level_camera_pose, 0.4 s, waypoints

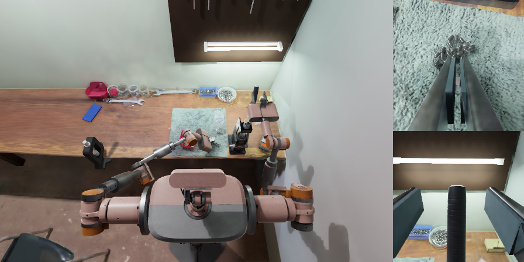R 331 877 713, -4 0 100, 100 -1 4, 55. L 115 1277 607, 60 79 11, 19 0 -98, 3. Camera 1301, 0 87 49, 100 0 0
R583719428496500600600499504055 L529819402560579511519500402003

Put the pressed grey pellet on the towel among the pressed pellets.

L529820402560579511518500402002
